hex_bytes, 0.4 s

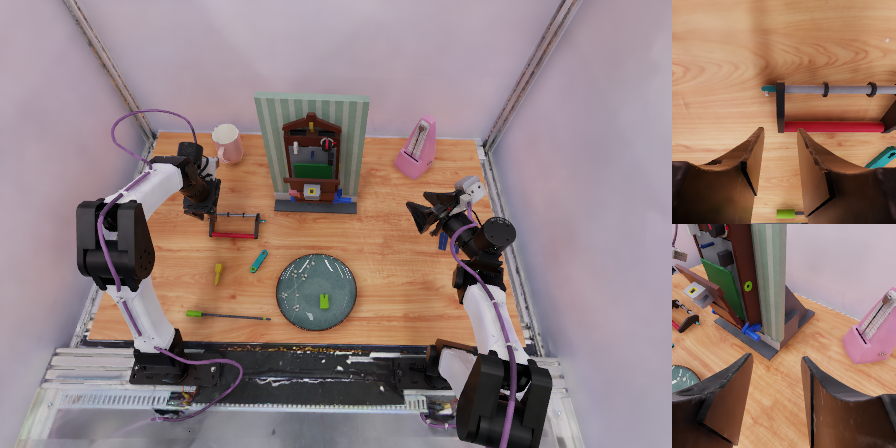R 205 662 452, -59 -4 81, 81 0 59, 44. L -338 854 523, 1 96 28, 100 0 -5, 31. Camera 917, 2 86 50, 100 -2 0

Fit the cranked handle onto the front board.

80080080080080080078C7EE7FF8C0800800800A24
